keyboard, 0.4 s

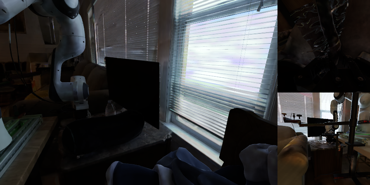R -329 473 761, 3 99 -15, 24 13 96, 30. Camera 490, 0 26 96, 100 -1 0

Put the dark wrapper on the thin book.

> a4 r63 w19 x30
